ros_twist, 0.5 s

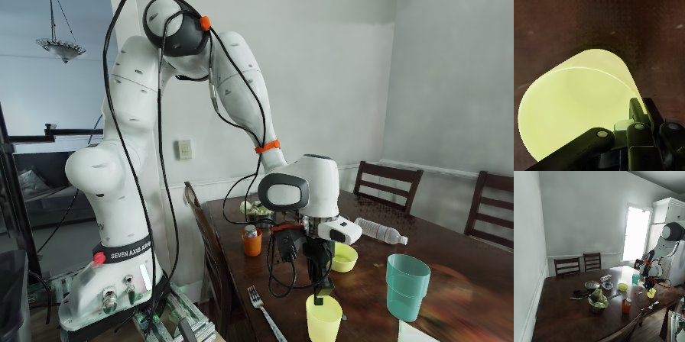R 282 -403 72, -8 -8 -99, 69 71 -12, 4. Camera -115 -600 485, 70 69 -21, 70 -72 -3

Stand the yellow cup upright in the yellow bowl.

twist: {linear: {x: 0.078, y: 0.019, z: 0.092}, angular: {x: 0.01, y: 0.00, z: -0.27}}
gripper: {position: 0.000}
